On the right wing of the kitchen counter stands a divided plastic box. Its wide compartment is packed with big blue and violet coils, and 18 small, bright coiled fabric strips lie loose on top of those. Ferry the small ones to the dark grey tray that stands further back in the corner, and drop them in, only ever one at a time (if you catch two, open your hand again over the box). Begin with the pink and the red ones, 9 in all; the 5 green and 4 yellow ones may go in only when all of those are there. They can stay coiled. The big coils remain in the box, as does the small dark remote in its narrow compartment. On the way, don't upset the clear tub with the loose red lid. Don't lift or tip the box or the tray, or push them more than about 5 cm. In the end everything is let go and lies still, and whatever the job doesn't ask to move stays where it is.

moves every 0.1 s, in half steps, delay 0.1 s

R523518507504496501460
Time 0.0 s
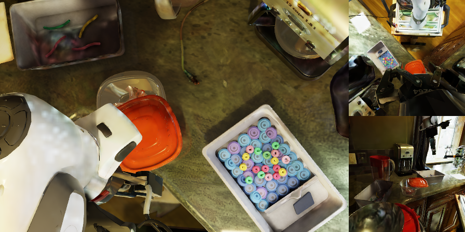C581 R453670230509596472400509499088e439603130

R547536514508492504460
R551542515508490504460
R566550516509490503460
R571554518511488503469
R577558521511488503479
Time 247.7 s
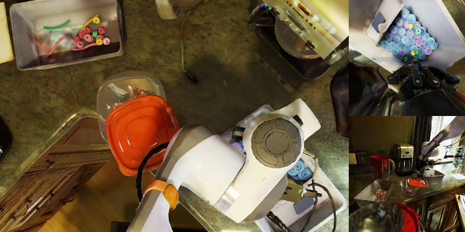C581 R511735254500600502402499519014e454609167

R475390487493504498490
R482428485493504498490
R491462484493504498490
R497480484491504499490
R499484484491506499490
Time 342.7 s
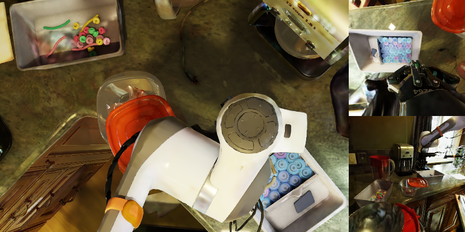C581 R501717259501600502438499578013e449606159

R417492542
R420494544
R421494547
R422494549
R422496551494500502490
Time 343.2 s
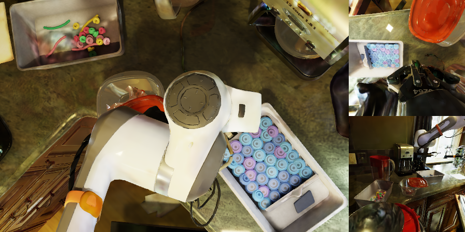C581 R486716266501600503437498578013e447606160

R423500553492502503490
R423504555492502501490
R422506556492502501490
R422506556492502501490
R420506556490502501490
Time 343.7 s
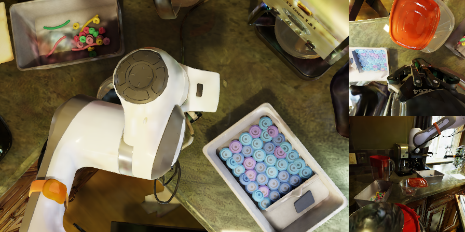C581 R468715276501600504437498578013e444607163

R422504556490502501490
R422504558492502501490
R420504558492502501490
R420506558492502501490
R420506558490502501490
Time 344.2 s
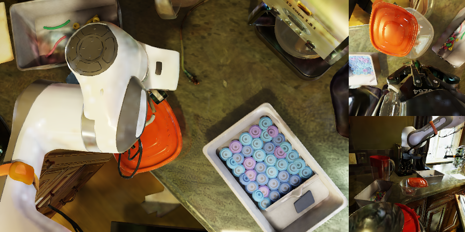C581 R452715285501600504437497578013e442609170

R420506558490502501490
R420508558492502501490
R418508559492502501490
R418508559492502501490
R418508559492502501490
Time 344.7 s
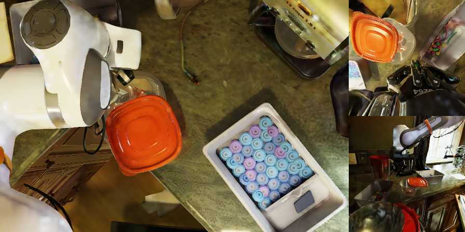C581 R436715294500600504437497578013e439612177

R418508559492502501490
R418510559490502501490
R417510561490502501490
R417520561492502501490
R419528561492502501490
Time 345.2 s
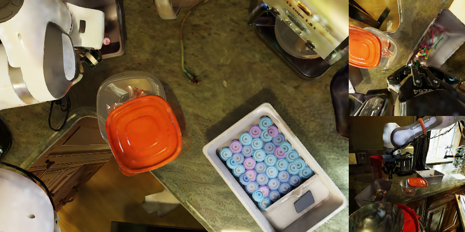C581 R420715303500600504437497578013e435617185

R420536558491502499490
R431556552491502499490
R444570546492502501490
R458576537492502501490
R471566533492502501490
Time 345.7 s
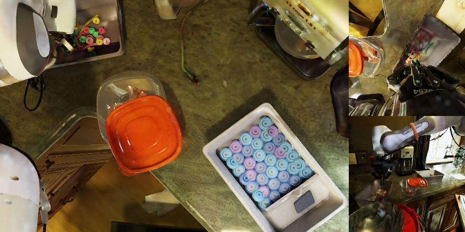C581 R406722310500600503437498578013e430625194

R480558528
R487550523
R490544520
R491540518
R493536517
